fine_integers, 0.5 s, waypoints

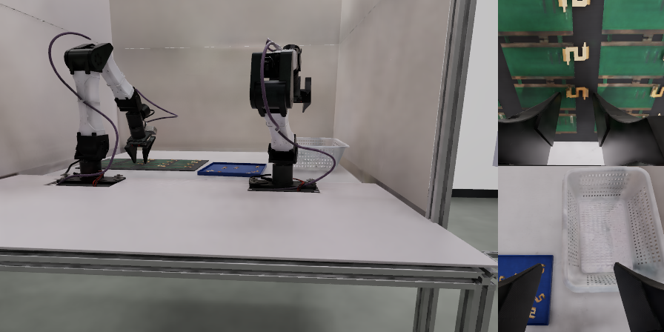R 233 -332 236, 90 -7 -43, -8 -100 0, 94. L 302 280 24, 39 0 -92, -1 -100 -1, 44. Camera -890 -273 226, 98 8 -18, 8 -100 0
23289,-33167,23639,26235,-1008,16541,9430,30163,28013,2450,-30719,261,-6175,4393

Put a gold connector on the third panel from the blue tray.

23286,-33187,23677,26274,-974,16545,9401,29503,25320,6224,-30657,241,-6499,3882
